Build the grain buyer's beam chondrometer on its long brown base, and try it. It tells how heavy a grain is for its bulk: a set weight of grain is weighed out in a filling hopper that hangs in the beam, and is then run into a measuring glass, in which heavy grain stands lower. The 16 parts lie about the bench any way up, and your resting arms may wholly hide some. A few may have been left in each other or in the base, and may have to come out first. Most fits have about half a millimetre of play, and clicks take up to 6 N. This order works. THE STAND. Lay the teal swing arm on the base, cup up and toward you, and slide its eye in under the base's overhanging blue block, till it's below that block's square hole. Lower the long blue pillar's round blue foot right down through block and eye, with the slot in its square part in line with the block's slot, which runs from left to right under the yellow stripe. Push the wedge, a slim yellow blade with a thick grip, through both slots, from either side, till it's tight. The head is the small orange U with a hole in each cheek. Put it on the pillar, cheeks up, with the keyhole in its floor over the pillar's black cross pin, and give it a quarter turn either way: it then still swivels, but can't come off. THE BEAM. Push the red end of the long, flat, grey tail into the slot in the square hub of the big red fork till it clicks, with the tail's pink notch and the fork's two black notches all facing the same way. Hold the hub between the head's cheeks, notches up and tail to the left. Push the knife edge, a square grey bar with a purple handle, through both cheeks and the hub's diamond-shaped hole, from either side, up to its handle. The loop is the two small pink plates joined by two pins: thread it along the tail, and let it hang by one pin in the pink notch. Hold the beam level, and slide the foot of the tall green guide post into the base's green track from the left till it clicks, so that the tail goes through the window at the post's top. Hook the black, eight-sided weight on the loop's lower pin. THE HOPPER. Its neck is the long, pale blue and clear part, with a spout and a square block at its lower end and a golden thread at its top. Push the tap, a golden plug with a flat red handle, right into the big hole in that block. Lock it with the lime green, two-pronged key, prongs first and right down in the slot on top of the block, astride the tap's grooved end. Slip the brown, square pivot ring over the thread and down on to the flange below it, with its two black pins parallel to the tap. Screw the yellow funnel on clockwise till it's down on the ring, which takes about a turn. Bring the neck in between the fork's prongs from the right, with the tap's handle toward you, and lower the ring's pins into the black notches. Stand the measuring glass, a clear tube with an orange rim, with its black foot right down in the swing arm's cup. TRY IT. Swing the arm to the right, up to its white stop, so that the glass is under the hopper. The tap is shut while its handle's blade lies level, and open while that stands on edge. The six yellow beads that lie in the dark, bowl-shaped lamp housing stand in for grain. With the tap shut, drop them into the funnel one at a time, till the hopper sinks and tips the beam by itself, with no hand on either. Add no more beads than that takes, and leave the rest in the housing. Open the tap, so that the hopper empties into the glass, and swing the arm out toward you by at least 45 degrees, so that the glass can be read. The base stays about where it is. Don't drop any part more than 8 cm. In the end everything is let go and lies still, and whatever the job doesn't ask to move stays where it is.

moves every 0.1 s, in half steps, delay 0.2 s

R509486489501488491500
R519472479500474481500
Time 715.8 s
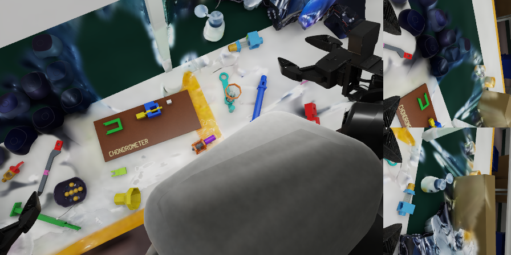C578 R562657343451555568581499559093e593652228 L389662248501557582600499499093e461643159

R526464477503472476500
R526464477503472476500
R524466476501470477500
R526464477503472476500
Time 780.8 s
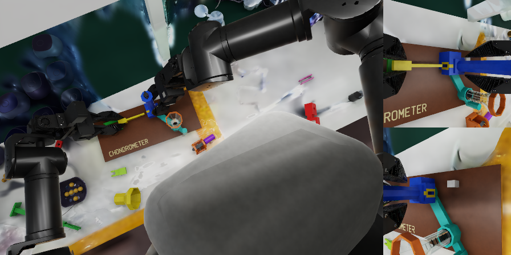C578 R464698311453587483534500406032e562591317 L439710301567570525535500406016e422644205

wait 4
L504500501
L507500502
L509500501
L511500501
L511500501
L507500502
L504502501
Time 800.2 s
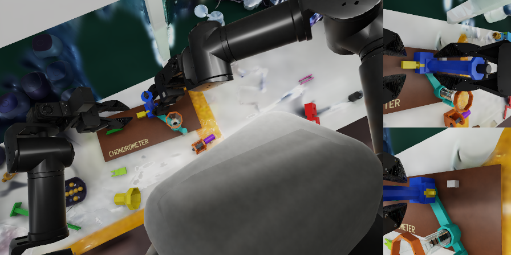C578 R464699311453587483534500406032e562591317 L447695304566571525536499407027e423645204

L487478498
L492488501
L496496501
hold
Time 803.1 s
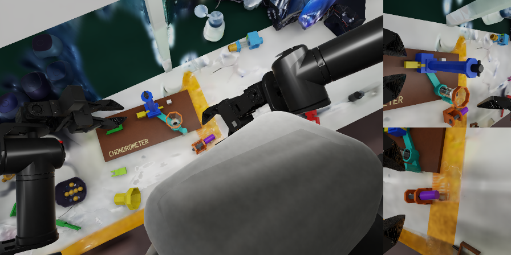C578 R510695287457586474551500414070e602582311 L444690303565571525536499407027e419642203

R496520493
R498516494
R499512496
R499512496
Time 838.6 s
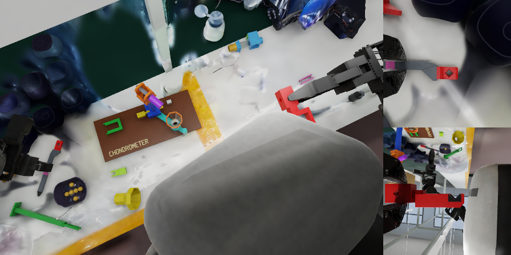C578 R546626294407504464499400492030e643584266 L375716263500600500598500479014e391600204

L500426500e492468482
L498410507e493462477
L497448509e496480487
L500486506
hold
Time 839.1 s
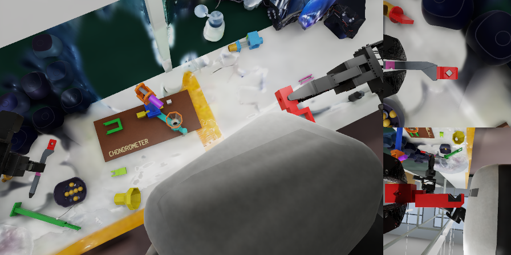C578 R546626294407504464499400492030e643584266 L375704262500600500598500479014e390596202

hold
hold
L496498501501502502490e499498498
L488496508506508506490e500494487
L482492516514516512490e500488473
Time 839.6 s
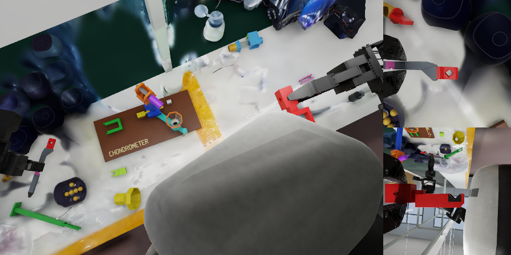C578 R546626294407504464499400492030e643584266 L375703263500600500598500479014e390595201

L477488520521524519490e499480458
L485482526525530519490e501474449
L503472530528536521490e505468442
L528462535531542519490e507462437
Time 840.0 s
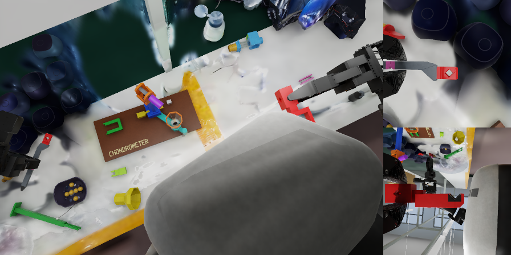C578 R546626294407504464499400492030e643584266 L371701268491599514593514467014e390592195

L560450537536546514490e512456431
L593440529537548509490e517452429
L623430524537548505490e522450432
L652420516537548499490e525448435
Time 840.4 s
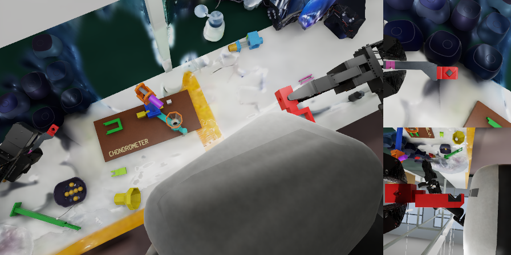C578 R546626294407504464499400492030e643584266 L379691277487590542576537446014e391584182

L669412505536546495490e529448440
L676408492535542491490e531448446
L673408483532538488490e532452454
L657414477525532486490e530458461
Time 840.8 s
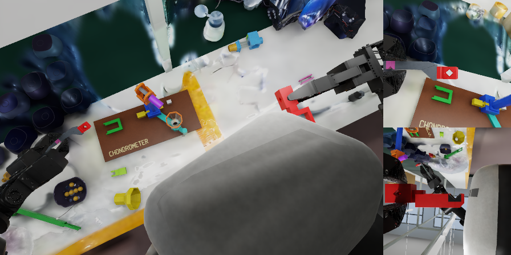C578 R546626294407504464499400492030e643584266 L410673281507573567555554436014e396574169

L633424476521526487490e526466471
L599440481516518491490e521474479
L558466484508510493490e513484488
L523484493503504497490e506492494
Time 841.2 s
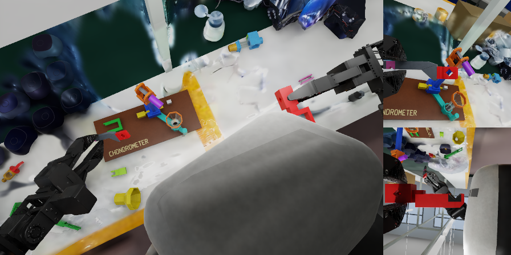C578 R546626294407504464499400492030e643584266 L440656278528559576546561436014e402566162

L503498497
hold
hold
hold
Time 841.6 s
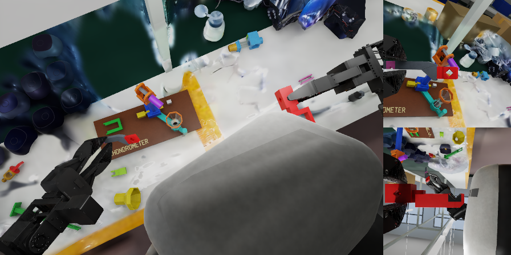C578 R546626294407504464499400492030e643584266 L445653277532556576545562436014e403565161

L504498505502502499490e497504503
L509496516506506500490e488514510
L517494532511512501490e479528521
L526490548515516501490e471542534
L538486561522520503490e465554547
L550482570526526502490e463564560
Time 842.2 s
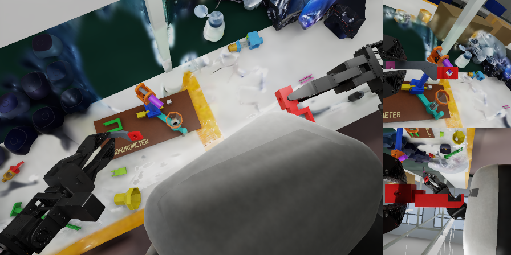C578 R546626294407504464499400492030e643584266 L448652281536553577541565436014e400569164

L563478579530530501490e462572573
L574474586533532504490e467578586
L591468587535532504490e475580598
L603460585537534503490e484578608
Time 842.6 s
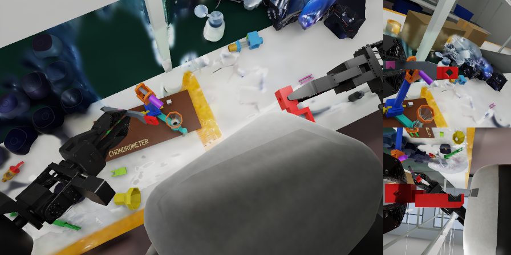C578 R546626294407504464499400492030e643584266 L459649295550539577527578443014e393582177

L613454579539536502490e495574617
L621450575539536502490e506570624
L630450564539536502490e519562626
L635448554539534502490e529554625
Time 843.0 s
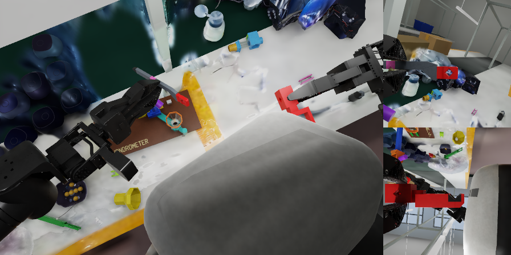C578 R546626294407504464499400492030e643584266 L480641311568521570512591461014e391597199

L635446543536532501490e540544619
L632446533534530502490e547536613
L625450523530528503490e551528601
L614454514528524502490e551520589
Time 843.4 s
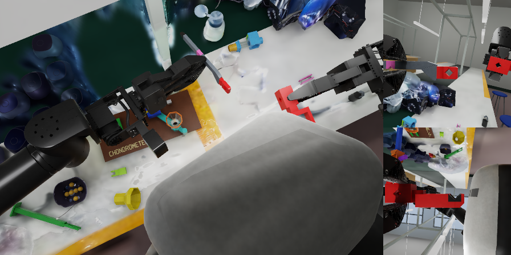C578 R546626294407504464499400492030e643584266 L504633320582507557504598481014e395607221

L599460508523520501490e549512575
L580468502519516500490e542508560
L561474499515512500490e532504542
L535484499509508501490e521502525
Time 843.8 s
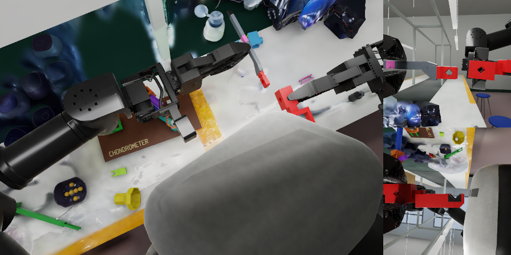C578 R546626294407504464499400492030e643584266 L529623323591498541501600502014e406612240

L515492500e507500510
L501498504
hold
hold
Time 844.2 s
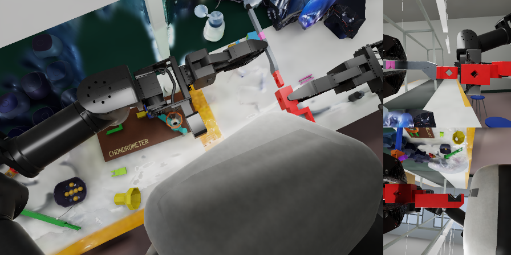C578 R546626294407504464499400492030e643584266 L536621323593497537501600508014e410613245

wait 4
R501500504498500501490
R502500508498498501490
R502500506
hold
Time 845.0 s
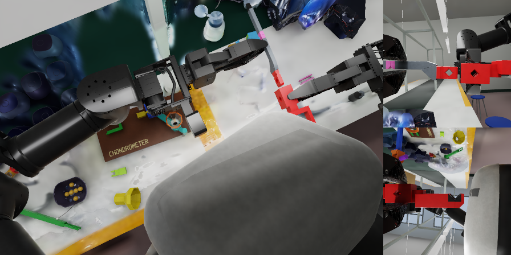C578 R546626295407504464499400492030e643584267 L536621323593497537500600508014e410612245

hold
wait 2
R499500504
R497500509
R497500509
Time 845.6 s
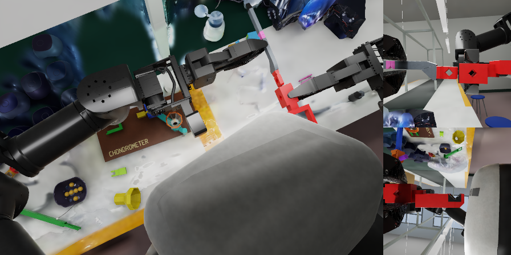C578 R546626295407504463499400493030e642584268 L536621323593497537500600508014e410612245

R497498505
hold
hold
hold
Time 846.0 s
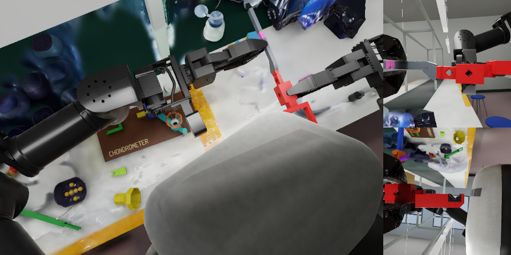C578 R546626297407504463499400493030e642584270 L535621323593497537500600508014e410612245

R496500508
R493498517
R492498521
R492498521
R493498519501498502490
R494498514
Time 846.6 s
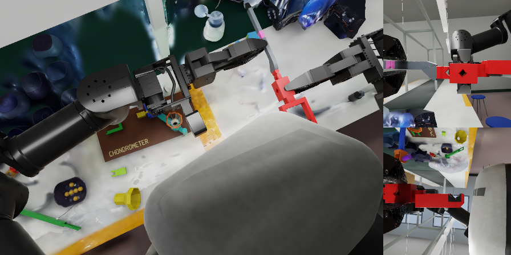C578 R545626299407503463499400493030e641584272 L535621324593497537500600508014e410612245

R494500513
R496500508
R496500508
R497500509
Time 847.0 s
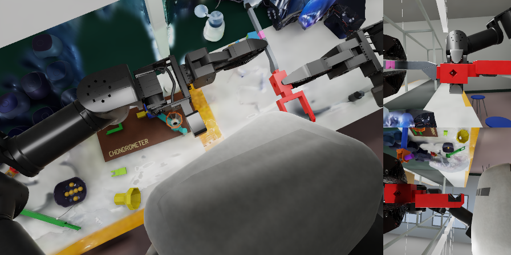C578 R543625302408503462500400493030e639584276 L535621324593497537500600508014e410612245

R495498512 L503500497
R495498512 L503498497
R498498507
hold
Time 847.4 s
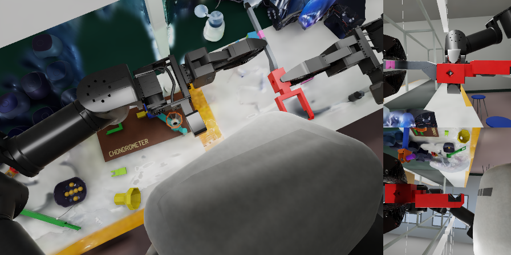C578 R543625304408503462500400493030e638584277 L535621324593497537500600508013e410612245

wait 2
R500500500
R501500496
R503500495
R504502492
R503502495
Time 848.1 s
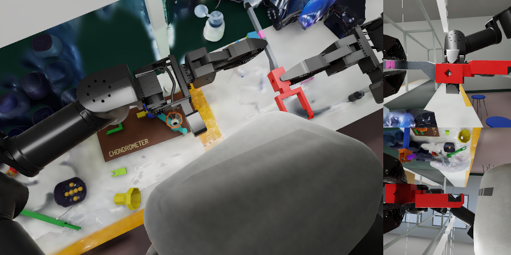C578 R543625304408503462500400493030e638584277 L535621324593497537500600508014e410612246

R503502495
R501502497
R501502497
R501502497
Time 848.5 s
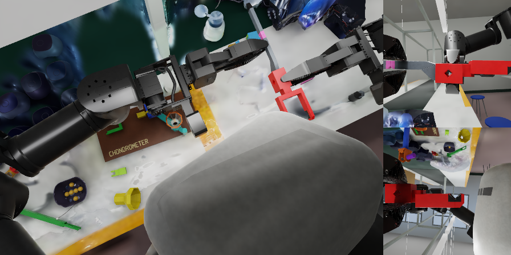C578 R543625304408503462500400493030e638584277 L536621323593497536500600508013e410612246

R501502497
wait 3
L498502501500498500514
L498502501500500500512
L498502501500500500510
L497502503
hold
hold
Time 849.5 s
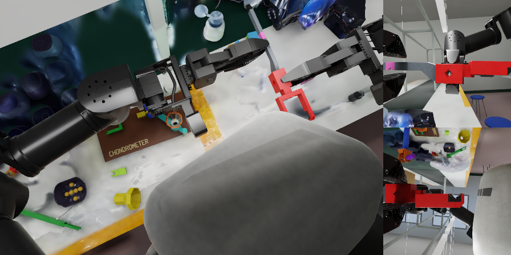C578 R543625303408503462500400492030e639584276 L536621323593497537500600508024e410612245

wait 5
L477500493e487496485
L438502476e461486458
L427504475e457482451
L458504488e476490472
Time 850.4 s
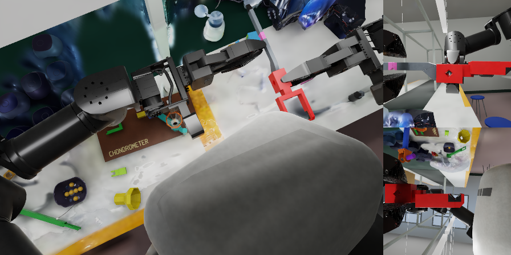C578 R543625303408503462500400492030e639584276 L532621322593496536501600508024e408612244

L491500497
hold
hold
hold
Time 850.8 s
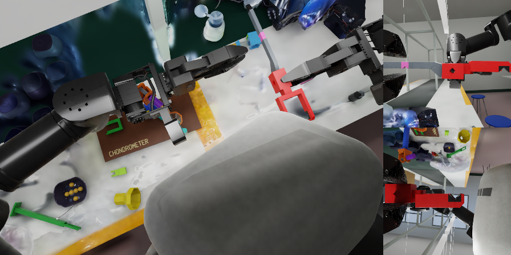C578 R543625303408503462500400492030e639584276 L525621319593497537500600508024e404610238

L498502494497502497500e501504496
L489514480491504486500e500516485
L473528467483506474500e499532471
L456544453474506464500e500544454
L438546444466504454500e502552441
L421548437461502445500e503554430
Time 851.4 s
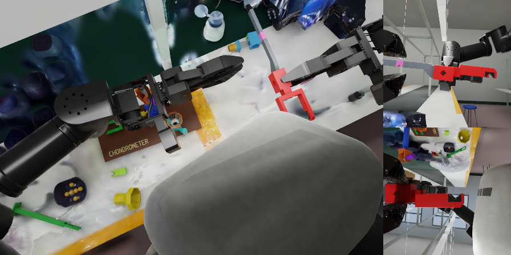C578 R543625303408503462500400492030e639584276 L523623314594489533511599503024e404613235

L402550437458496440500e505550423
L386552440456492441500e505542418
L379552442456488443500e506534420
L379550449460484448500e506526427
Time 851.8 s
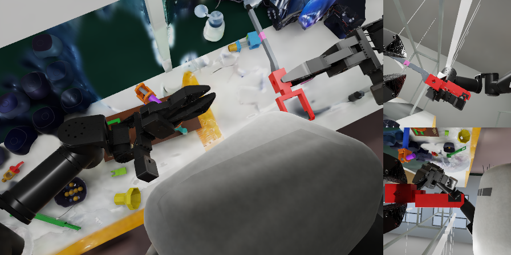C578 R543625303408503462500400492030e639584276 L505631299582458539554581475024e404624220

L391548455465484457500e505518437
L414540467473486469500e506510452
L447528479484490482500e504506472
L477514493494496494500e503502489
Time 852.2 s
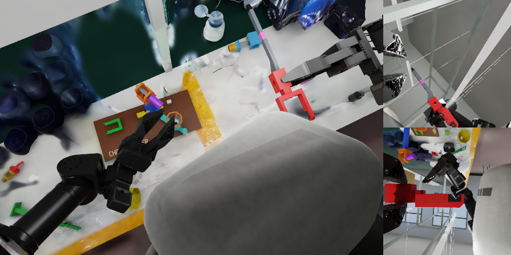C578 R543625303408503462500400492030e639584276 L482639289559444559580548465024e405629206

L494504500
hold
hold
hold
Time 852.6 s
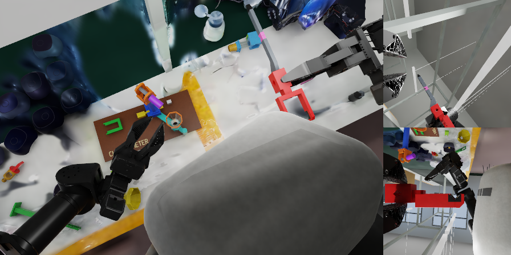C578 R543625303408503462500400492030e639584276 L477641287554444563584542465024e406630203

Re500500500
R499500498498500501490e500500500
R499498496494502502490e501502497
R498496494492504502490e503502495
R496496495490506503490e504502492
R496494495489506504490e503504491
R496492493489506504490e505506490
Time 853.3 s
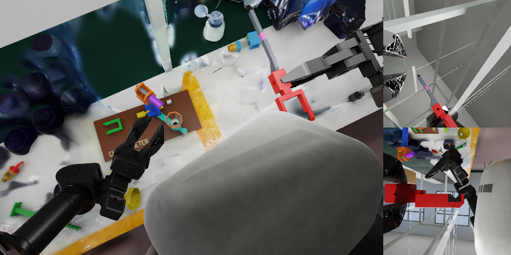C578 R542624303407500464501400496030e639584276 L477641287554444563584542465024e406630203

R494490494487508506490e506508487
R494488494483510507490e506510486
R492486496482510508490e506512486
R491484497480510511490e506514486
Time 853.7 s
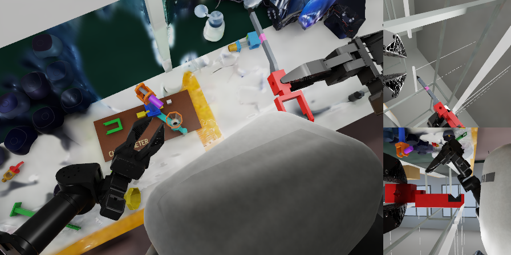C578 R541622301405493469505400506030e640585273 L477641287554444563584542465024e406630203

R491482497479510513490e505516484
R489482497477512514490e505518482
R487480500475512514490e505520482
R488478502473510515490e503524482
